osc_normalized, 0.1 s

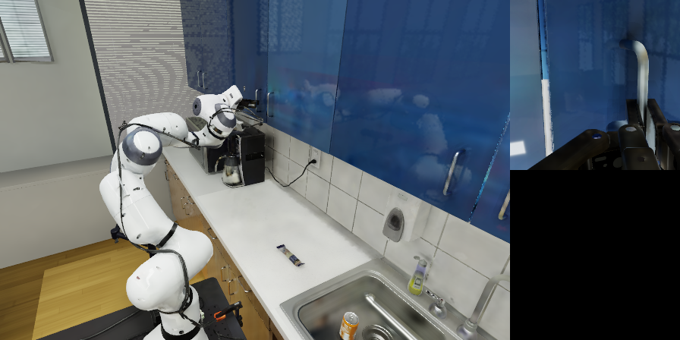R 540 574 665, 93 36 -11, -36 93 0, 7. Camera -70 -620 941, 41 81 -42, 89 -45 0

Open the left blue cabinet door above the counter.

[-0.091, 0.013, 0.000, -0.001, -0.001, -0.019, 1.00]
